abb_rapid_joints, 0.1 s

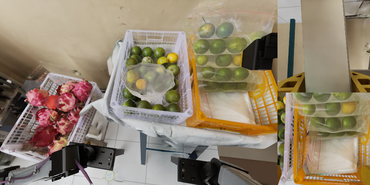R joints -12 77 98 -84 -7 -12, 277 -269 990, 47 2 -88, 3 -100 -1, 93. L joints 115 193 89 -24 46 -45, 41 428 343, 84 -8 -54, 7 100 -4, 41. Camera 58 -5 1238, 40 12 -91, 13 -99 -7
T_ROB_R: MoveAbsJ [-11.8,77.2,98.2,-83.5,-7.0,-12.2], vmax, fine, tool0;
T_ROB_R: g_MoveTo 93.0;
T_ROB_L: MoveAbsJ [115.1,192.6,89.1,-24.5,46.4,-45.4], vmax, fine, tool0;
T_ROB_L: g_MoveTo 40.7;

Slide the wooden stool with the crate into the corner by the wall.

T_ROB_L: MoveAbsJ [110.1,193.8,81.6,-11.6,57.9,-51.8], vmax, fine, tool0;
T_ROB_L: g_MoveTo 0.0;
